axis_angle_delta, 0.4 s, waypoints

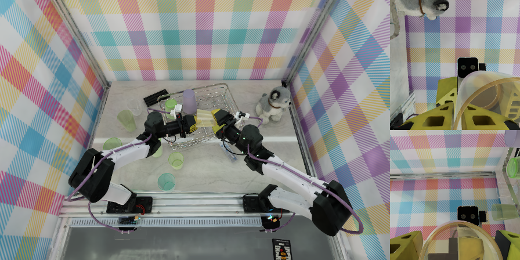R 288 -68 290, 76 65 -2, -2 -1 -100, 58. L 285 -8 260, 27 -96 -2, 2 -1 100, 5. Camera -161 -1 960, 50 1 -86, 0 -100 -1

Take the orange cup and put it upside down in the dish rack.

right position: 0.0 0.0 0.0; rotation: -0.23 -0.76 -0.60 0.1; gripper: 1.8
left position: 0.1 0.1 -0.1; rotation: -0.10 -0.44 0.89 0.6; gripper: 3.2
